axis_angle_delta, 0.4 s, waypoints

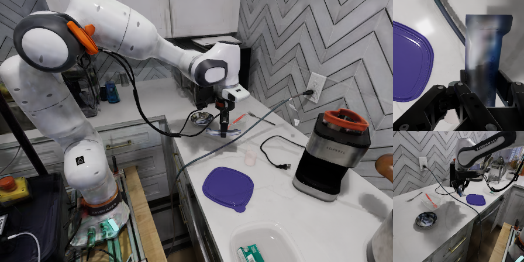R 501 -20 125, 0 -3 -100, 55 84 -2, 42. Camera 120 -563 592, 35 74 -57, 90 -44 -2

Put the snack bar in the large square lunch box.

position: -6.1 -16.1 -0.2; rotation: 0.12 -0.01 -0.99 11.3; gripper: 2.5
